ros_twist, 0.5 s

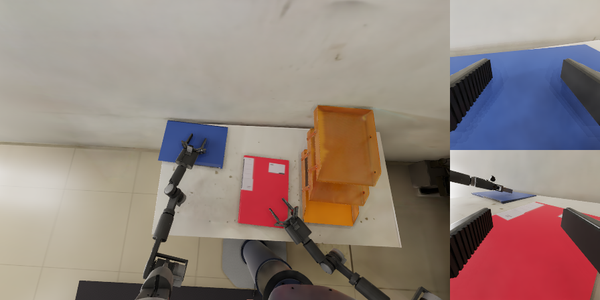R 328 -12 68, 78 62 -7, 62 -78 -1, 74. L 671 390 26, 91 -30 -30, -31 -95 1, 74. Camera 265 226 1119, 29 2 -96, 4 -100 0

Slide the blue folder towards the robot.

right_twist: {linear: {x: 0.000, y: 0.000, z: 0.000}, angular: {x: 0.00, y: 0.00, z: 0.00}}
right_gripper: {position: 0.075}
left_twist: {linear: {x: 0.001, y: 0.000, z: -0.009}, angular: {x: 0.00, y: 0.00, z: 0.00}}
left_gripper: {position: 0.075}
